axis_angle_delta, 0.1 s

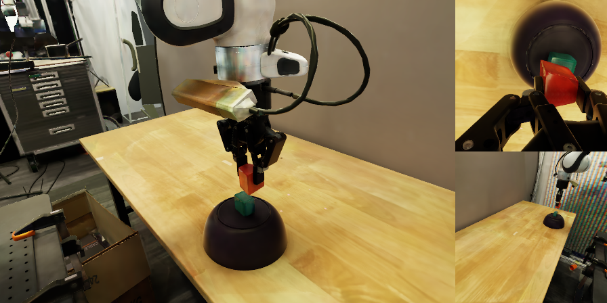R 534 -165 154, 1 0 -100, -16 99 0, 32. Camera 275 -526 409, 46 78 -43, 84 -54 -6

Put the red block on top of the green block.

position: -0.4 1.2 -0.4; rotation: 0.72 0.65 0.25 0.1; gripper: 0.0
